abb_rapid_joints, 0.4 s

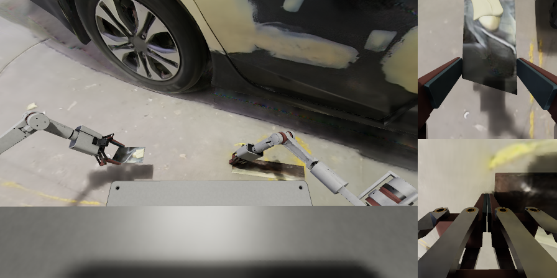R joints 126 -75 -140 -56 61 60 28, 494 -116 17, 7 43 -90, -13 -89 -44, 1. L joints -90 -44 117 -109 -66 71 64, 456 371 191, 1 -50 -87, -100 0 -1, 71. Torso joints 13. Base. Camera 115 1 958, 48 0 -88, 0 -100 0
T_ROB_R: MoveAbsJ [125.6,-74.7,-139.6,-56.0,60.6,60.4,27.7], vmax, fine, tool0;
T_ROB_R: g_MoveTo 0.9;
T_ROB_L: MoveAbsJ [-90.3,-44.4,116.6,-108.6,-66.4,70.5,63.8], vmax, fine, tool0;
T_ROB_L: g_MoveTo 70.7;
Set_torso [12.5];
Set_base [0.0,0.0,0.0];

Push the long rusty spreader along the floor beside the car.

T_ROB_R: MoveAbsJ [124.9,-71.7,-138.6,-57.1,62.4,60.6,25.9], vmax, fine, tool0;
T_ROB_R: g_MoveTo 2.4;
T_ROB_L: g_MoveTo 30.0;
